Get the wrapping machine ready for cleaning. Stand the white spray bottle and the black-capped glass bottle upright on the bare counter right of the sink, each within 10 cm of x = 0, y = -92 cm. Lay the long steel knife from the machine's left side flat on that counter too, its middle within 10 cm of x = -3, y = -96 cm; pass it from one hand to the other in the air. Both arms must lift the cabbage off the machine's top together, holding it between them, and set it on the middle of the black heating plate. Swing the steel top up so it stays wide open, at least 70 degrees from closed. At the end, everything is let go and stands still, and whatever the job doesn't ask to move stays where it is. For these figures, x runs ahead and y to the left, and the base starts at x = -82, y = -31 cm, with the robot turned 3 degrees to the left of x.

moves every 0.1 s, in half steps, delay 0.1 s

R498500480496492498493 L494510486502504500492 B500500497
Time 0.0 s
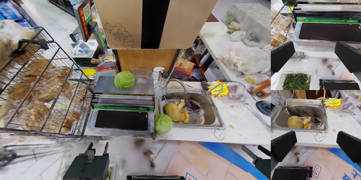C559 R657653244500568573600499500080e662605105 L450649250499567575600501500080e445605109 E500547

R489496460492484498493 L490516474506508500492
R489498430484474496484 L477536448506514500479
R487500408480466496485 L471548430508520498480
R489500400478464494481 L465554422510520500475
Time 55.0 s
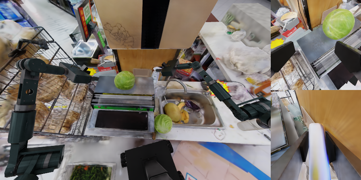C559 R549653392432558545555500583026e631615280 L432618348538579548579500438080e405600236 E500547

hold
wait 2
R503484495
R508470492
R521466488
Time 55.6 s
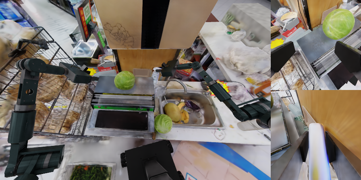C559 R548652390432558544555501584026e632616279 L432618348538579548579500438080e405600236 E500547

R538464488
R557466482
R573466478
R585472470502504500490
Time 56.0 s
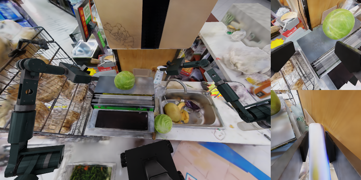C559 R557645386432558544554501584026e642618277 L432618347538579548579500438080e405600236 E500547

R588480463500508500490
R593488451500512498490
R595494442500512498490
R593504433500508498490
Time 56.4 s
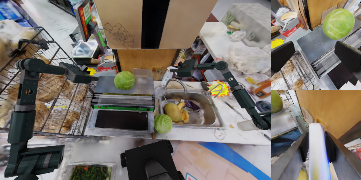C559 R576641378435558549560501580026e660622268 L432618347538579548579500438080e405600236 E500547

R590506428
R587512423500496500490
R586516421500490500490e577502425
R584514421500486498490e572496426
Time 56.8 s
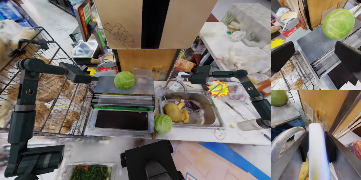C559 R594642362434558548560501580026e679624254 L432618347538579548579500438080e405600236 E500547

R582516420500486498490
R582516418498484500490
R582516418498482500490
R584516421500480498490
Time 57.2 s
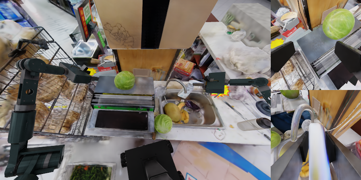C559 R611644345428557540549501587026e693622238 L432618348538579548579500438080e405600236 E500547

R584514421500478498490
R583512423498480500490
R583512424498482500490
R587504434500486500490
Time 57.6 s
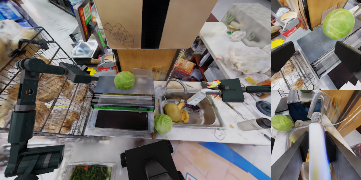C559 R629647327423558528534501594026e701619225 L432618348538579548579500438080e405600236 E500547

R592502439500492500490
R596500448500500500490e498512444
R599496453e494514447
R603492460500512500490
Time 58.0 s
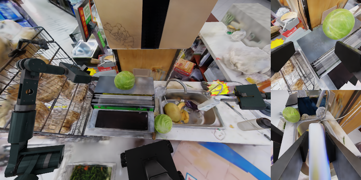C559 R649647315422558524529501596026e703620214 L432618348538579548579500438080e405600236 E500547

R606488467500518500490
R608486469500520500490
R611486472500520500490
R611486472502520500490
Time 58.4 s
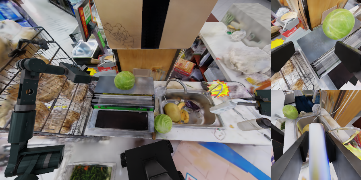C559 R671645307425558533540501591026e702621204 L432618348538579548579500438080e405600236 E500547

R609486473500520500490
R599498477500516500490
R590510482500510500490
R573520488
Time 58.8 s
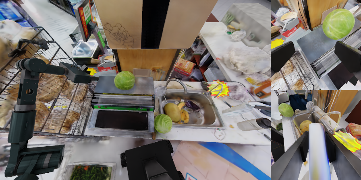C559 R693644301430558541551501586026e703620199 L432618348538579548579500438080e405600236 E500547

R557524494
R531528497
R510526500
R502520500
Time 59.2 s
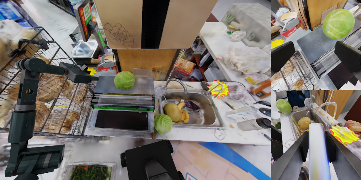C559 R703650299430558542552501585026e704618201 L432618348538579548579500438080e405600236 E500547

R500516500e506490491
R500514500e508486490
R500514498
R500506500500500500536
